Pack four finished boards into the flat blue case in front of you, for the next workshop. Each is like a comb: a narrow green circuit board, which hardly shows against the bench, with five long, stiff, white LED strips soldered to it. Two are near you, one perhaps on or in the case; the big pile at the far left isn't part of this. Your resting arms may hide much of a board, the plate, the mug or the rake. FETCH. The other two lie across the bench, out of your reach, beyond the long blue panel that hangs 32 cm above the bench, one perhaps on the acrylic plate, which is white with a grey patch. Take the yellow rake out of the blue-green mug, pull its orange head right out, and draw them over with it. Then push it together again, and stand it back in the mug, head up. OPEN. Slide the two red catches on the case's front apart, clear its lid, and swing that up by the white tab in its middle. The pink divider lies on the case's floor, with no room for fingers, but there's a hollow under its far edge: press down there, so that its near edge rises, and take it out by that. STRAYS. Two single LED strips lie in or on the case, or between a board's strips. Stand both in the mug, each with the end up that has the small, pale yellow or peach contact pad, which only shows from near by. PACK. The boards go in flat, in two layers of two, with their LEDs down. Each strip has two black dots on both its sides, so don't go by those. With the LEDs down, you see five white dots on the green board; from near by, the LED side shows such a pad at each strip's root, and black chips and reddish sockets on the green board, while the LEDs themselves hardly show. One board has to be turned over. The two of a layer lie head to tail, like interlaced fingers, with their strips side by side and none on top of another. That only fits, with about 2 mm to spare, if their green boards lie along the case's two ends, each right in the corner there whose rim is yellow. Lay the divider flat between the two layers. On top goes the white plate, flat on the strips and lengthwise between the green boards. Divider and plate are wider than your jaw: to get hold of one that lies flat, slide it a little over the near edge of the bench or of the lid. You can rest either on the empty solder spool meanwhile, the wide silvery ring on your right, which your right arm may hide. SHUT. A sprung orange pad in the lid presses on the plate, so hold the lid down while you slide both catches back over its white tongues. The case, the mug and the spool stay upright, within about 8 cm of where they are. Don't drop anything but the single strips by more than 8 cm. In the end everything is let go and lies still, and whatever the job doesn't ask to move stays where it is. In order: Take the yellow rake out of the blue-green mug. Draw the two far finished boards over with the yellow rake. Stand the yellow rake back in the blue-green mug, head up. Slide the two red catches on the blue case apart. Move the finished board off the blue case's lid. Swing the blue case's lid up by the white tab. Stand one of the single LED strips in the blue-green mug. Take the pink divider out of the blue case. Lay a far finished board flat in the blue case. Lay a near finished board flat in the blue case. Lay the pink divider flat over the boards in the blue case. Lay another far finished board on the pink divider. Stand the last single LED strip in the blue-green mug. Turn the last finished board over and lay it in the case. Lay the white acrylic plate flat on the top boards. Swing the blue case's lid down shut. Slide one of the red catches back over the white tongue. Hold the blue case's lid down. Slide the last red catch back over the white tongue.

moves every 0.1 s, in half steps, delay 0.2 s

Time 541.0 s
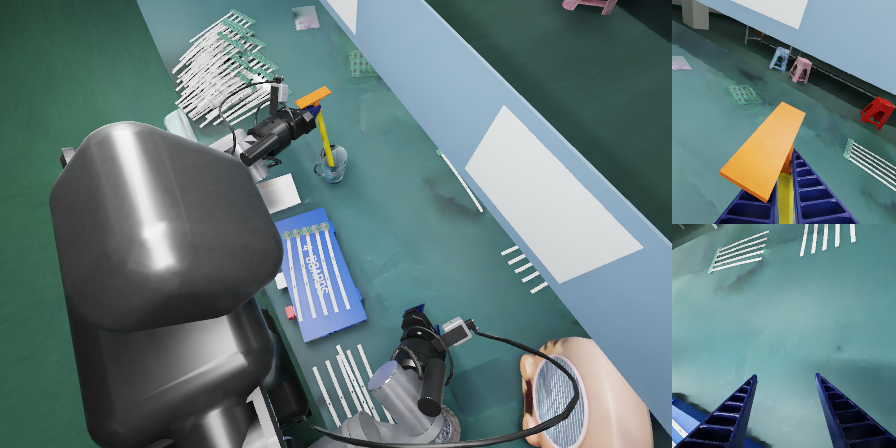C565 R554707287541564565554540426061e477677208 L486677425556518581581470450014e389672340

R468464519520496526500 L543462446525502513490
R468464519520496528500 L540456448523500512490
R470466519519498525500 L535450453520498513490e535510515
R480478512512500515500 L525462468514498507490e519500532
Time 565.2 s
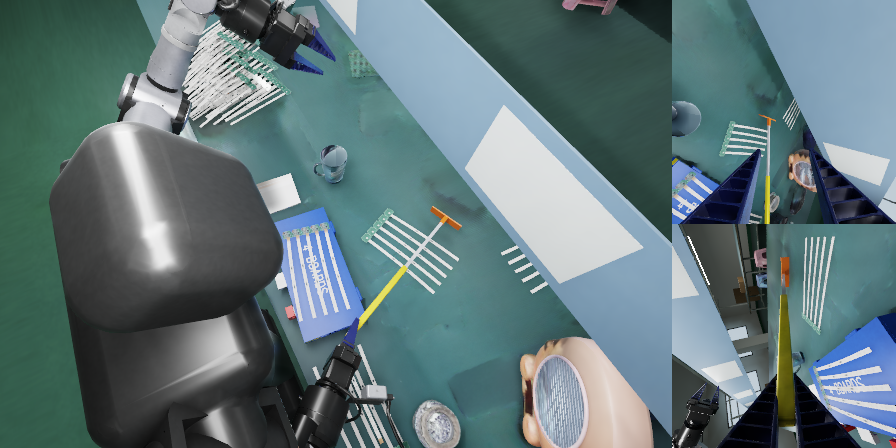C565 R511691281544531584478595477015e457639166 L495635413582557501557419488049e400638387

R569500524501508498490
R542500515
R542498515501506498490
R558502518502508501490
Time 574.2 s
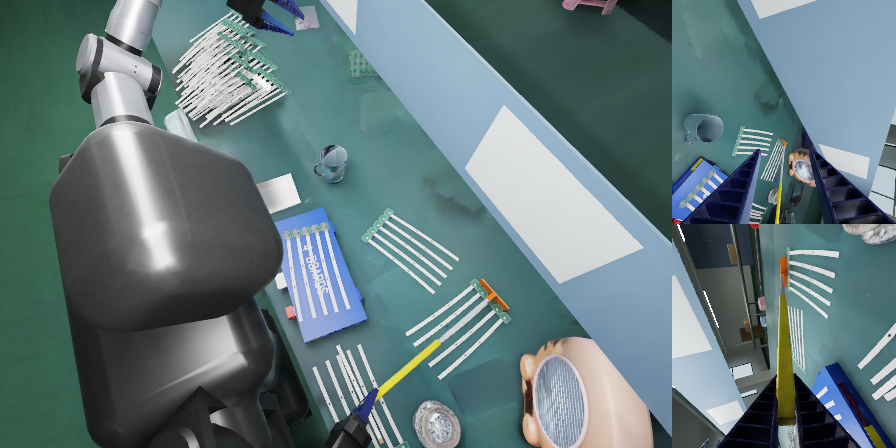C565 R518699244564533570473594481015e446624164 L478625433583556499556418488050e392617389

R455508461
R474482476
R500454496
R509450505
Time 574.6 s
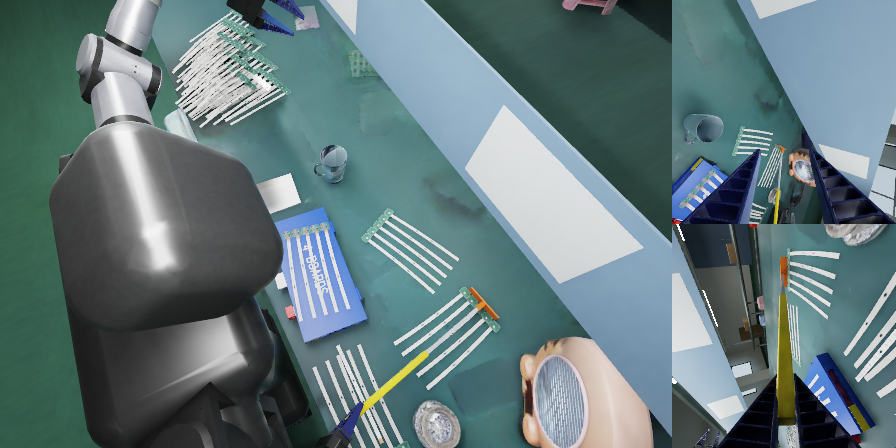C565 R511698238564534569472594480015e444617164 L478625433583556499556418488050e392617389

R504450522505494503490
R501446538511488505490
R501456534509490505490
R494466542511486505490
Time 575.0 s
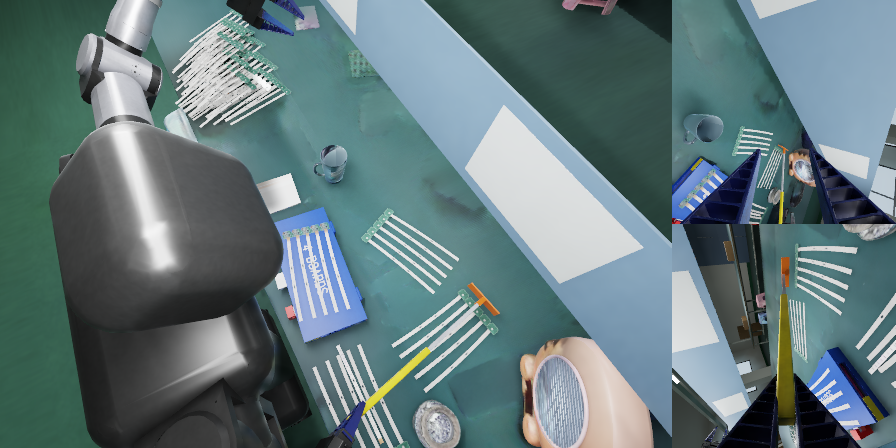C565 R512688241561534572470593480015e446608163 L478625433583556499556418488050e392617389

R487470556516480508490
R490476546515484505490
R490478546515484505490
R488472559519480507490
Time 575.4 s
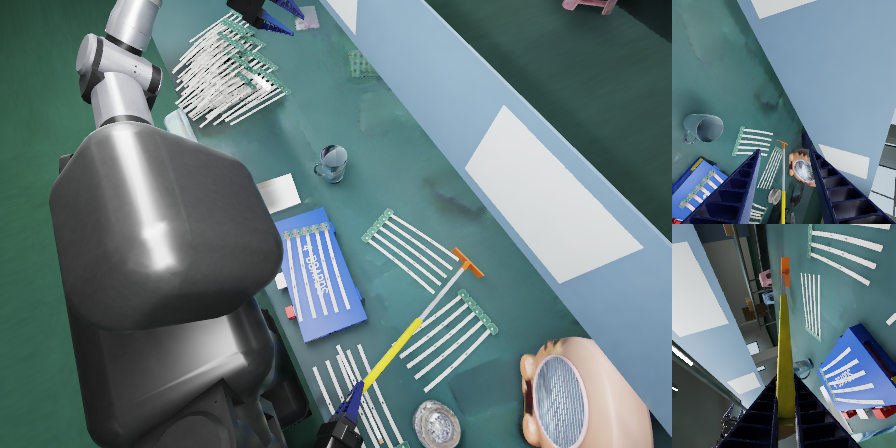C565 R511681250551530581468594486015e455606160 L478625433583556499556418488050e392617389

R490476546515484505490
R490476546515484505490
R486472558518480509490
R490478546513484505490
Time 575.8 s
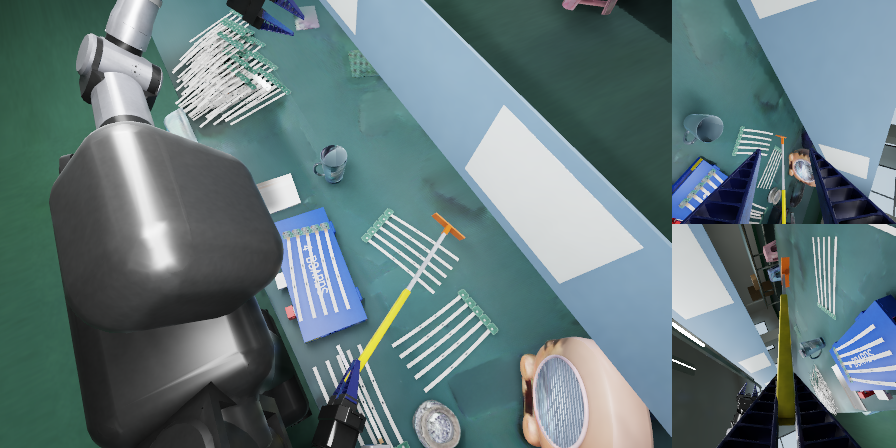C565 R508676260539522589465593492015e464610159 L478625433583556499556418488050e392617389

R490476546513484505490
R486472558518480509490
R489478544515484505490
R489480544515484505490
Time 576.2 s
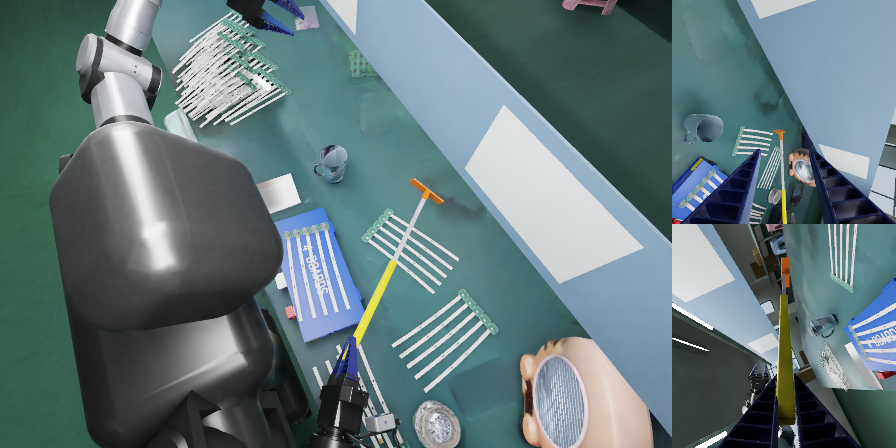C565 R506671271526513596460592498015e474615159 L478625433583556499556418488050e392617389

R487474556519480507490
R491476545513484505490
R491476545513484505490
R486474558517480506490
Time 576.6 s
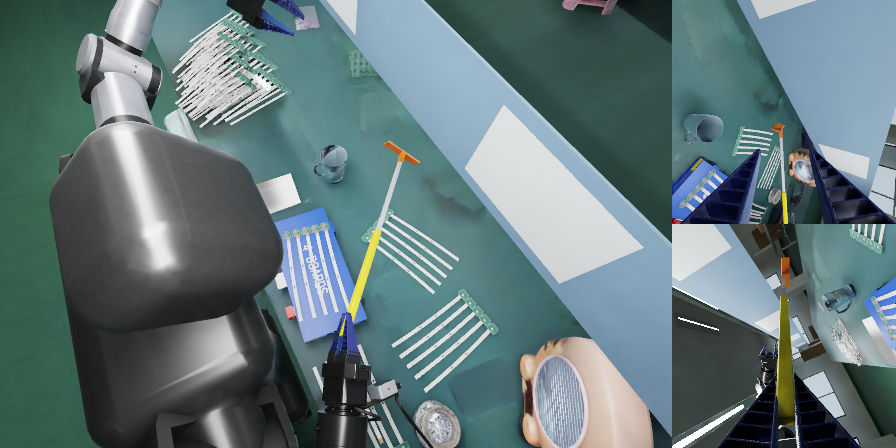C565 R504666281513503599456590504015e483624161 L478625433583556499556418488050e392617389

R490478546515484505490
R492478543513486505490
R490478546515484505490
R491478545515484505490
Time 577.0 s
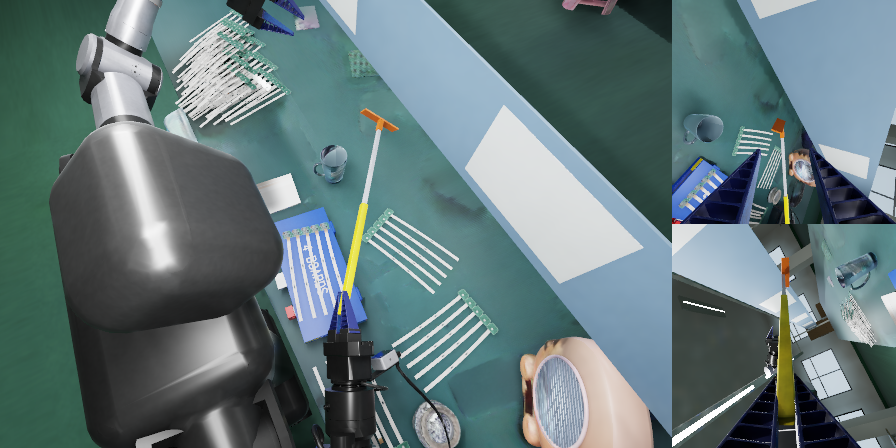C565 R501661291501492600451587507015e491633166 L478625433583556499556418488050e392617389

R494488524507492504490
R495490520505494503490
R493488523507492504490 Le495492497
R494488524508492502490 Le495492497
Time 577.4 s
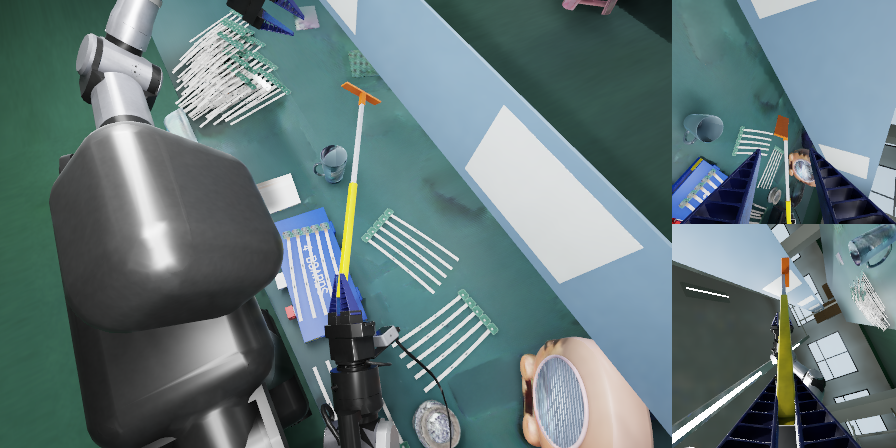C565 R500658298493484599448585510015e496641171 L478625433583556499556418488050e392617389

R497492519505494503490
R497494514505494503490
R496494512504494502490
R496494512504496502490
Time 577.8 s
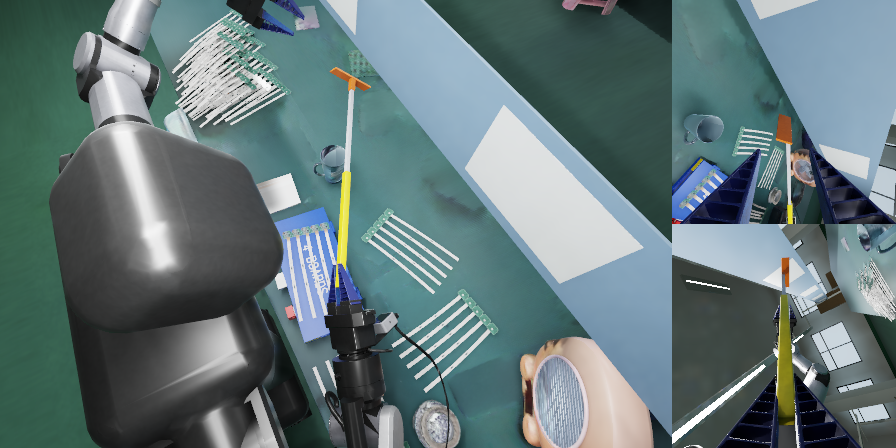C565 R499656302488480597445583511015e499644175 L478625434583556499556418488050e391617389

R496494512
R497496510504496502490
R497496510
R499498506
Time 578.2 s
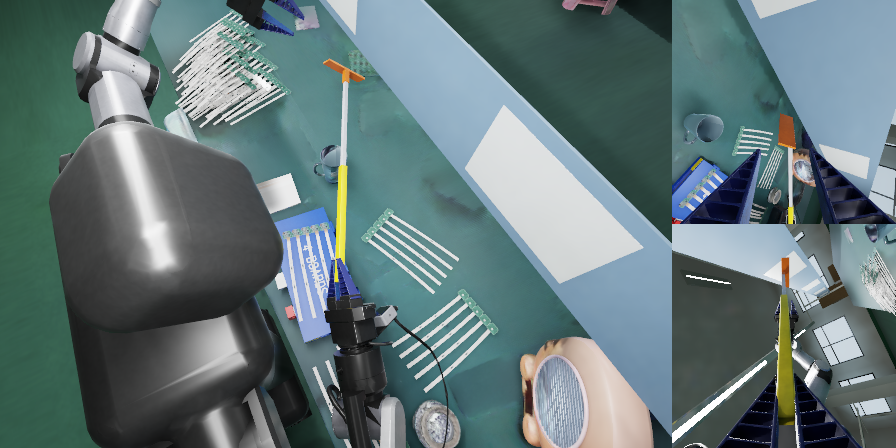C565 R498654304486477596444582511015e501646177 L478625433583556499556418488050e391617389

hold
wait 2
L510504471
L522510444502498501500
L522512439
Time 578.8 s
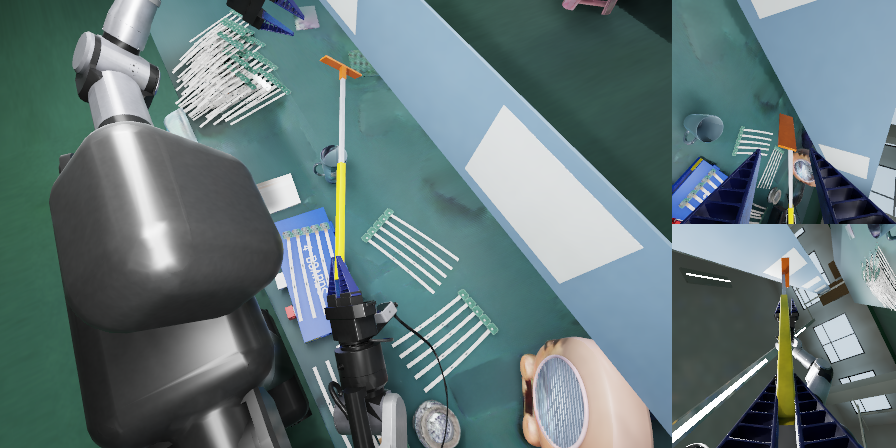C565 R498654305485476596444582511015e502647178 L478625433583556499556418488050e391617389

L522510439
L523512438503498499500
L520510443
L532520455
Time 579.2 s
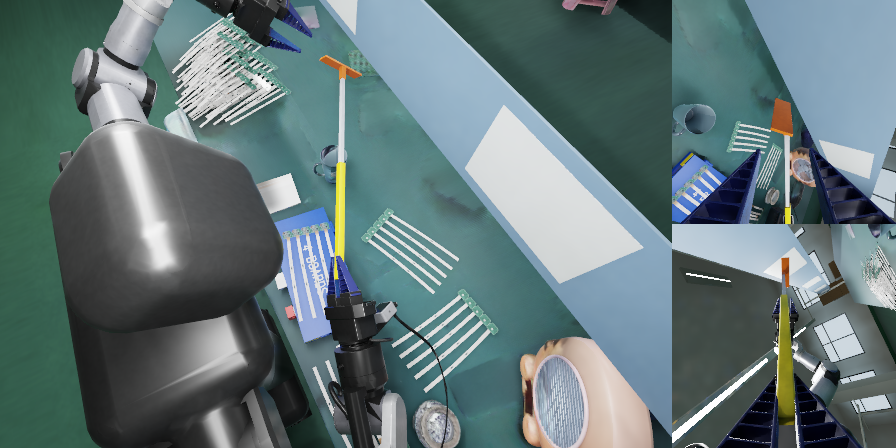C565 R498654305485476596444582511015e502647178 L483628421582557501556418489050e387623386

L546528467
L548536480
L545532491
L529522497e517510506
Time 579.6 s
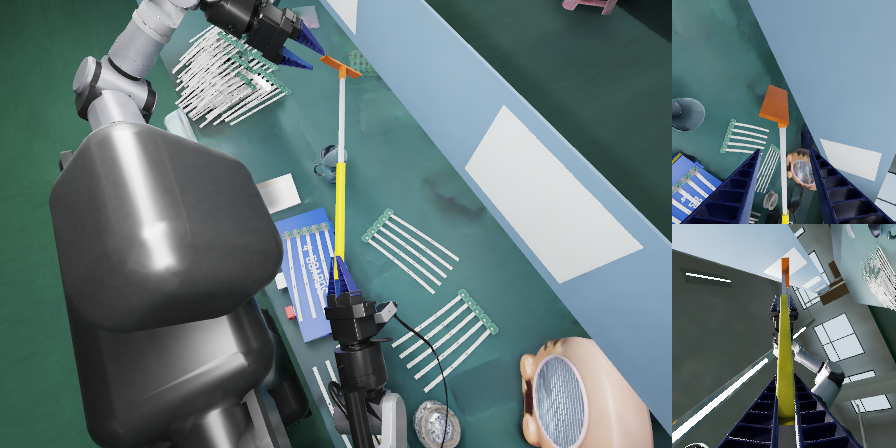C565 R498654305485476596444582511015e502647178 L490632413583556502556418488050e386627385

L523516498e515510505
L525516499
L524516501
L517510502
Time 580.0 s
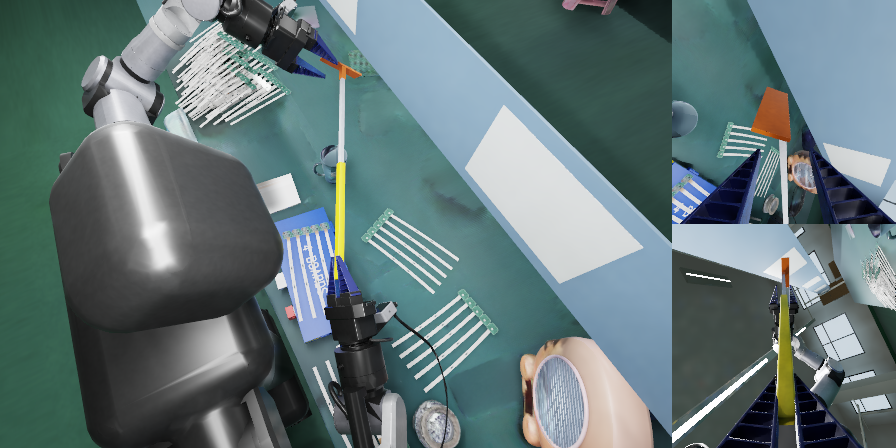C565 R498654305485476596444582511015e502647178 L497637412583556501556418488050e389628386

L513508500
L513508502
L511508501
L510506503
